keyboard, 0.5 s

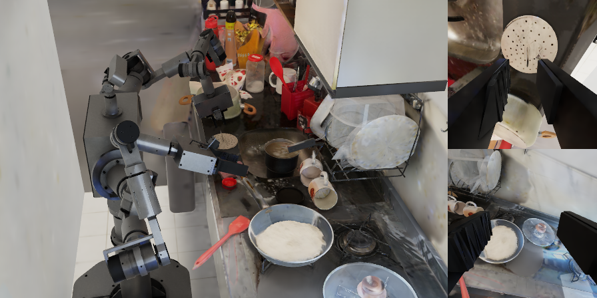R 33 768 1052, 92 37 14, 25 -28 -93, 72. L -18 1086 1781, 20 93 30, -93 28 -24, 27. Camera 1196, 0 56 83, 100 0 0

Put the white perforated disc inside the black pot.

L> a3 f6 w2 x1
